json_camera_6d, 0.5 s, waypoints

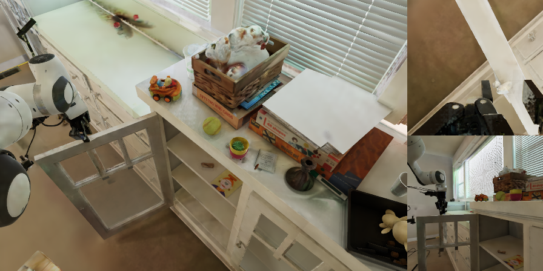R -440 2 1004, 6 64 76, 0 -76 64, 33. Camera 1081, 0 -63 -77
{"arm": {"position": [-0.440, 0.002, 1.004], "rotation": [-0.998, 0.039, 0.040, -0.004, -0.765, 0.644], "gripper": 0.033}}

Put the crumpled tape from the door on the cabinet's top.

{"arm": {"position": [-0.442, 0.009, 1.014], "rotation": [-0.999, 0.039, 0.037, -0.007, -0.773, 0.635], "gripper": 0.033}}
